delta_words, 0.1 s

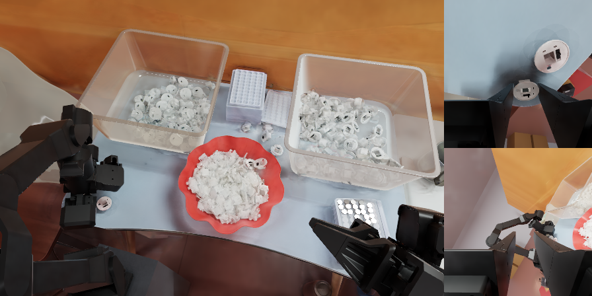R 118 343 80, -86 -12 50, 15 87 47, 24. L -323 613 217, -29 95 -9, 19 -3 -98, 33. Camera 636, 0 87 49, 100 1 0

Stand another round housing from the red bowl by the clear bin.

R right 0 tipaway 0 open 1 L near 1 open 8
